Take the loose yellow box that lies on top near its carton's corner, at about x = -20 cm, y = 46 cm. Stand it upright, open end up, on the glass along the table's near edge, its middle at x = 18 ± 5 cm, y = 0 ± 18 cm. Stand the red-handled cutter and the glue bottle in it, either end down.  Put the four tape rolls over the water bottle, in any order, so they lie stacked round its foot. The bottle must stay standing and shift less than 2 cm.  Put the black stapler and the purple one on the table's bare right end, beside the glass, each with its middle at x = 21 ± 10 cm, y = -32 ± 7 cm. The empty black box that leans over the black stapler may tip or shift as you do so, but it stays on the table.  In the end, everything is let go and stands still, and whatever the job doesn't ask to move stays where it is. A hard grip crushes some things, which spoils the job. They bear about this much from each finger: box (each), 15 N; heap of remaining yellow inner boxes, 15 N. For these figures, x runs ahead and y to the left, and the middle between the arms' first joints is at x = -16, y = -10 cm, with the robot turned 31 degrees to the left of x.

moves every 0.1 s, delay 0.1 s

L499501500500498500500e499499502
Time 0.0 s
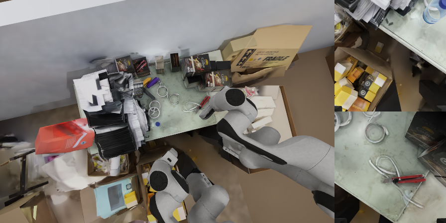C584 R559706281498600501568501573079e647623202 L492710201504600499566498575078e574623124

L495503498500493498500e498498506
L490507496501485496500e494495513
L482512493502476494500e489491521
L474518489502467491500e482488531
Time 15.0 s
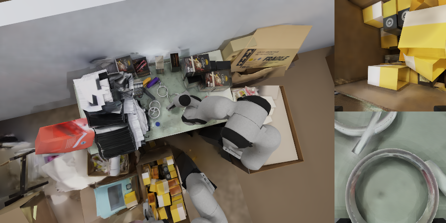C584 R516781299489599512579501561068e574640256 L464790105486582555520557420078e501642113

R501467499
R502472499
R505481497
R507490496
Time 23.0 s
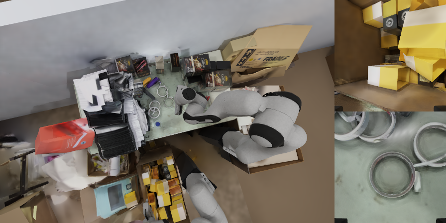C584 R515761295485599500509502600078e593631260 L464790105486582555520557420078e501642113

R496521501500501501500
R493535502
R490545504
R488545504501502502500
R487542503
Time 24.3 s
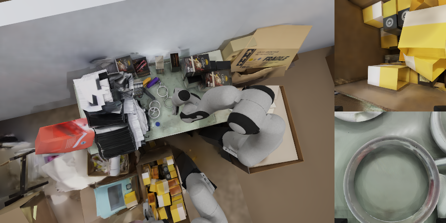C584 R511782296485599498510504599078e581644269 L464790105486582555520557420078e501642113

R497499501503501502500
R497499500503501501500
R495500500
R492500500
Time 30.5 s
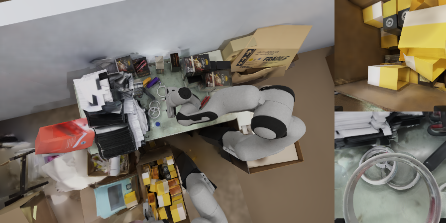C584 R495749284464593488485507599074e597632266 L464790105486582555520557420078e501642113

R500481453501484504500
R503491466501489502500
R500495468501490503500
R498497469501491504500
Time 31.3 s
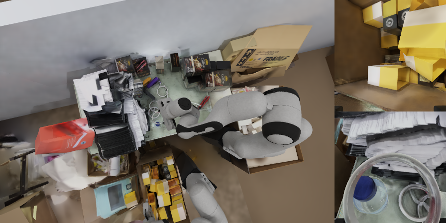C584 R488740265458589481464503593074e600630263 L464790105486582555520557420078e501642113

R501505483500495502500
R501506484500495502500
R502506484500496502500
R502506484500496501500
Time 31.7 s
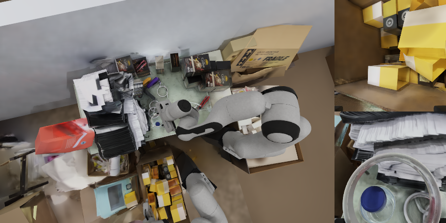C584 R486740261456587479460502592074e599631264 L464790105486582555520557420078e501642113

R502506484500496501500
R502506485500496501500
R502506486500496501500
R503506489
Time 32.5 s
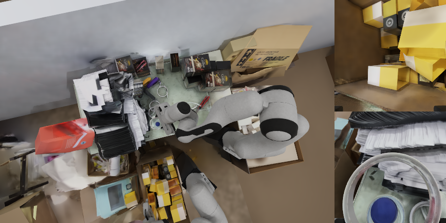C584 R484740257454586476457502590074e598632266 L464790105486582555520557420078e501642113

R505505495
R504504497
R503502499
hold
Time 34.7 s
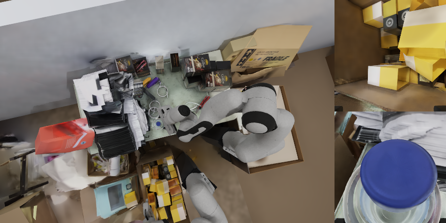C584 R488764256456587477457502590074e586642272 L464790105486582555520557420078e501642113

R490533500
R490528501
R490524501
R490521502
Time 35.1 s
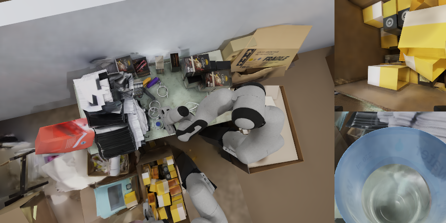C584 R488773256456587476457503590074e581649275 L464790105486582555520557420078e501642113

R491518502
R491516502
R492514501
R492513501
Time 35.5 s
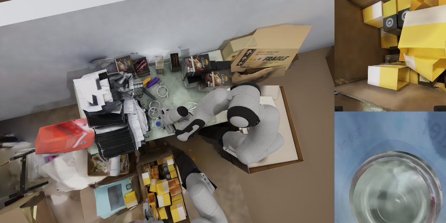C584 R488776256456586476457503590074e579652276 L464790105486582555520557420078e501642113

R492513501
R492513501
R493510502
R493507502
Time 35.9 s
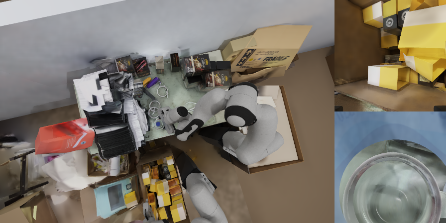C584 R488779256456586476457503590074e577654276 L464790105486582555520557420078e501642113

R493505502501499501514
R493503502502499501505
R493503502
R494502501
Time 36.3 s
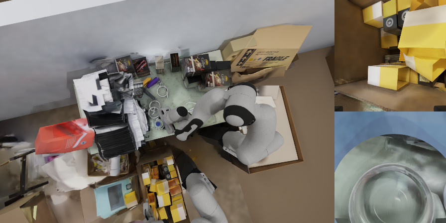C584 R487780256455586476457502590076e577655277 L464790105486582555520557420078e501642113

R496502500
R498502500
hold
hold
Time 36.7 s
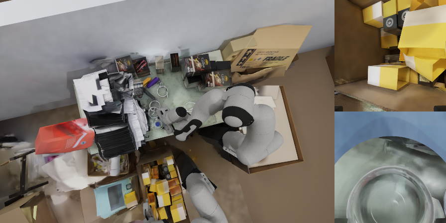C584 R486781256455586477456501590076e575656276 L464790105486582555520557420078e501642113

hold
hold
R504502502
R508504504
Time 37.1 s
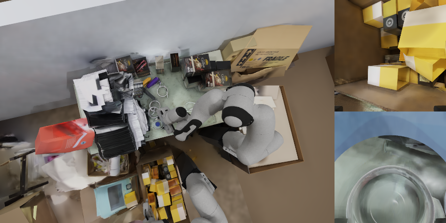C584 R486781256455586477456501590076e575656276 L464790105486582555520557420078e501642113

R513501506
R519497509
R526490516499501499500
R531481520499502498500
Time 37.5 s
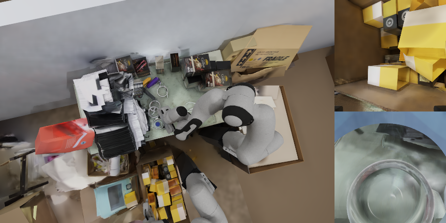C584 R488782259455587478457501590076e577655277 L464790105486582555520557420078e501642113

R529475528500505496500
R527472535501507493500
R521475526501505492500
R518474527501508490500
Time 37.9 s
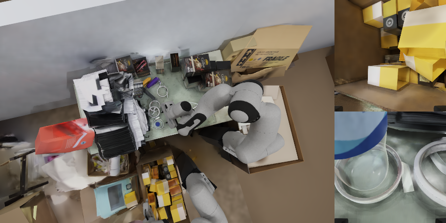C584 R493778270456588481462501593076e583652279 L464790105486582555520557420078e501642113

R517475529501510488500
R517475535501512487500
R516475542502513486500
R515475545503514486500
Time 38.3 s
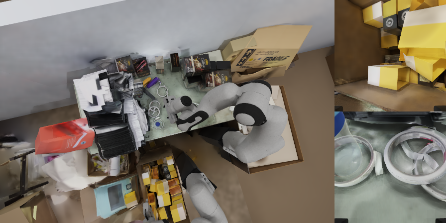C584 R496775278461591484470504595076e586647276 L464790105486582555520557420078e501642113

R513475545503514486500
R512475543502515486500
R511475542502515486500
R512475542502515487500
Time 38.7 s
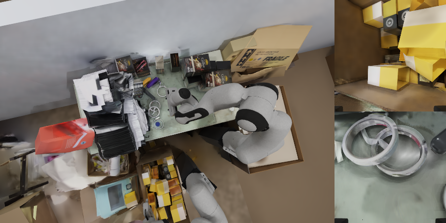C584 R499770295471595492485504599076e586642271 L464790105486582555520557420078e501642113

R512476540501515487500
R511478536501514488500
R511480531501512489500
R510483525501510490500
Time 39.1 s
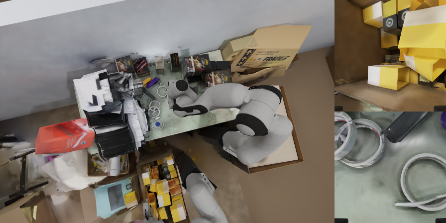C584 R501766308479598497498503600076e585640268 L464790105486582555520557420078e501642113

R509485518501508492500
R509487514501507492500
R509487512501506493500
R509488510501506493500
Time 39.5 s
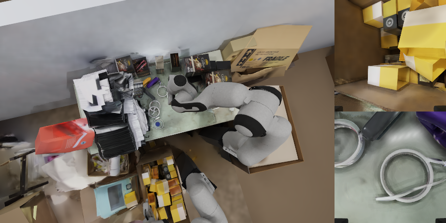C584 R502764313483599498504503600076e585639267 L464790105486582555520557420078e501642113

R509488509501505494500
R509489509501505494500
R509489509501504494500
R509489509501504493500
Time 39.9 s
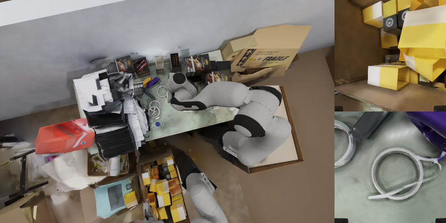C584 R502763316485599498507503600077e584639267 L464790105486582555520557420078e501642113

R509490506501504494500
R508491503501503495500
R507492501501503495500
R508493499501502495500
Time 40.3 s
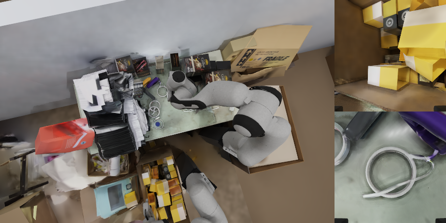C584 R503762318487599499509503600077e584640267 L464790105486582555520557420078e501642113

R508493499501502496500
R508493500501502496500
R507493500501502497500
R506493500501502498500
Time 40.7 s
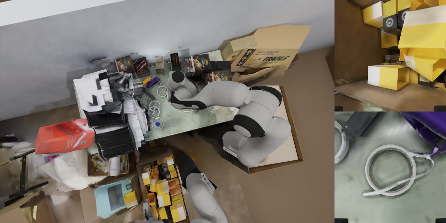C584 R504762318489599499510502599077e584639266 L464790105486582555520557420078e501642113

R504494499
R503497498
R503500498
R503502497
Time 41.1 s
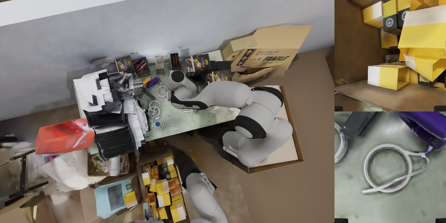C584 R504760318490600500511501599077e585638266 L464790105486582555520557420078e501642113

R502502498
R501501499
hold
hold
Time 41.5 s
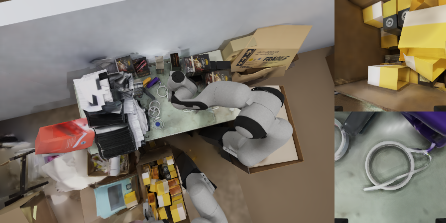C584 R505761318491600500511501599077e585638265 L464790105486582555520557420078e501642113

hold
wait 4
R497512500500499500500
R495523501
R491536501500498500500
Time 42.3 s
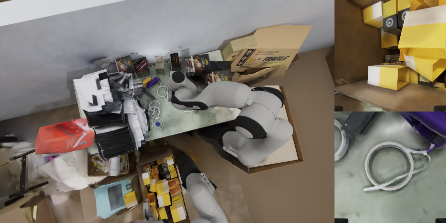C584 R505761317491600500511501599077e584639266 L464790105486582555520557420078e501642113

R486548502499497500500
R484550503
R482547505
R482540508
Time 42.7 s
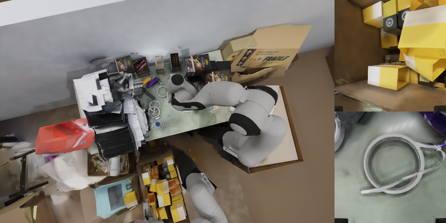C584 R504770316491600500509501600077e582643268 L464790105486582555520557420078e501642113

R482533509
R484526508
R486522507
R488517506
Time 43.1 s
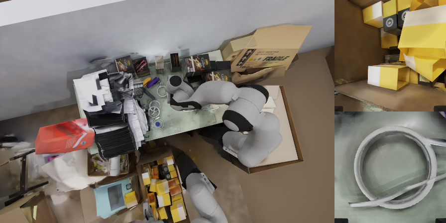C584 R502779317491600499508502600077e578649272 L464790105486582555520557420078e501642113

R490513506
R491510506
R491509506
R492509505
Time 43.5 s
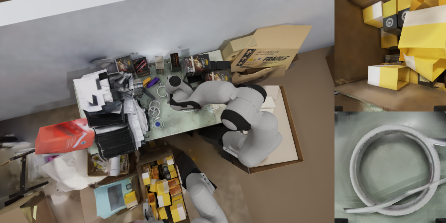C584 R502780317491600499508502600077e577650272 L464790105486582555520557420078e501642113

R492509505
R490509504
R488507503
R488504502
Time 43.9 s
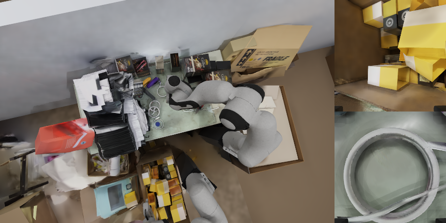C584 R500781318490600499508501600077e576652273 L464790105486582555520557420078e501642113

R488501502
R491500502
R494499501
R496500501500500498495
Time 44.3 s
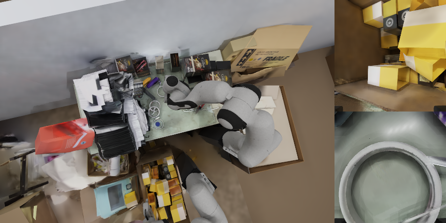C584 R496782318489599500508501600077e574654273 L464790105486582555520557420078e501642113

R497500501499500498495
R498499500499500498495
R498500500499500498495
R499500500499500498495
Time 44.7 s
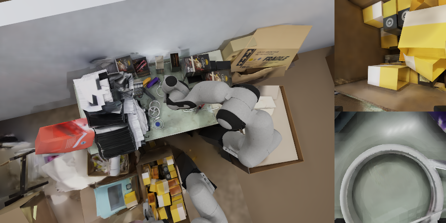C584 R495782319489599500508500600074e573654273 L464790105486582555520557420078e501642113

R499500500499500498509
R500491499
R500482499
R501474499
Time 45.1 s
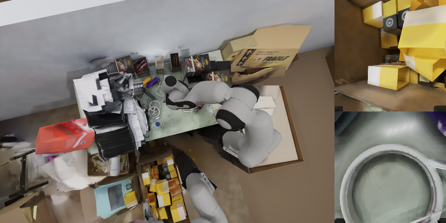C584 R494782319489599501508500600074e573654273 L464790105486582555520557420078e501642113

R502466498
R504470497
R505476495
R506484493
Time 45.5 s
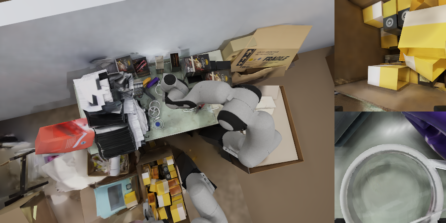C584 R493777320489599502508499600074e574652272 L464790105486582555520557420078e501642113

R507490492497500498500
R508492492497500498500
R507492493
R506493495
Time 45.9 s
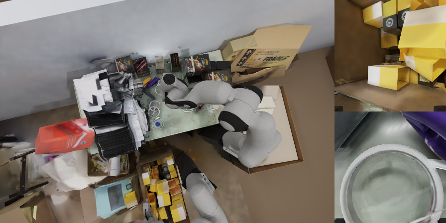C584 R493775320491600501507500600074e575651271 L464790105486582555520557420078e501642113

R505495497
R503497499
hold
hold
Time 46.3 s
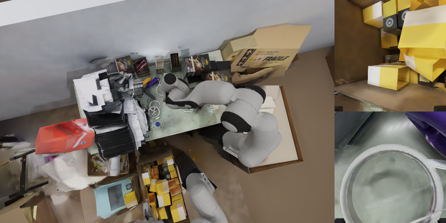C584 R495773319491600499508501600074e576649271 L464790105486582555520557420078e501642113

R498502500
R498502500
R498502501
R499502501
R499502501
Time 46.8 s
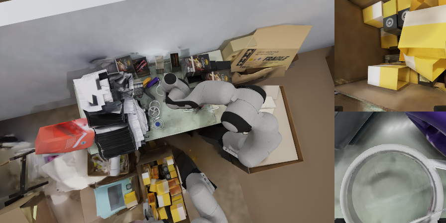C584 R495773318491600499508502600074e576649271 L464790105486582555520557420078e501642113

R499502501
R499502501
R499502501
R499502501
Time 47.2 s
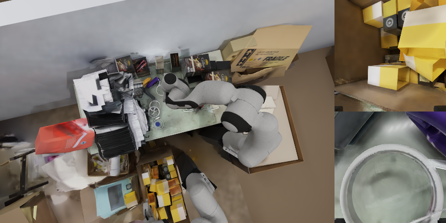C584 R495773318491600499508502600074e576649271 L464790105486582555520557420078e501642113

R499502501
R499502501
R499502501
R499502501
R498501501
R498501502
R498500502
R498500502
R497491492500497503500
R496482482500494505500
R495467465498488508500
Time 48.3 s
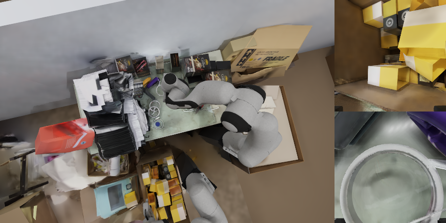C584 R493773318490599499506502600074e577648270 L464790105486582555520557420078e501642113

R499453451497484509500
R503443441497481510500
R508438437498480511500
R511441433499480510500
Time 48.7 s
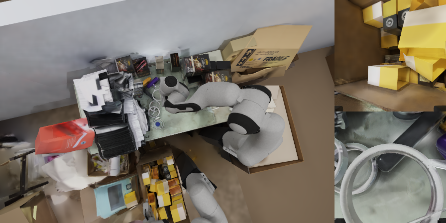C584 R487761304479597491488506599074e582642268 L464790105486582555520557420078e501642113

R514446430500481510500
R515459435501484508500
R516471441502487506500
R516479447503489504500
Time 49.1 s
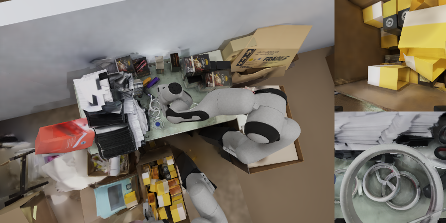C584 R486748287471594485472507596074e589633262 L464790105486582555520557420078e501642113

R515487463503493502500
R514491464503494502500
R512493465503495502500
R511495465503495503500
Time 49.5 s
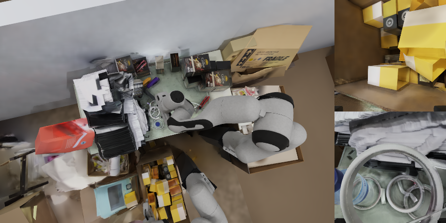C584 R486743273467593482463505593074e592629257 L464790105486582555520557420078e501642113

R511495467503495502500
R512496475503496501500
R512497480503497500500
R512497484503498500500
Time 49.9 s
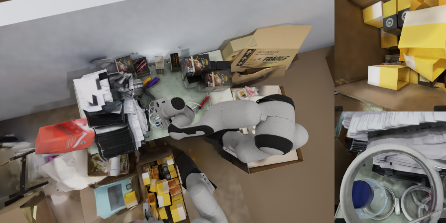C584 R485742265466592480459504591074e592628255 L464790105486582555520557420078e501642113

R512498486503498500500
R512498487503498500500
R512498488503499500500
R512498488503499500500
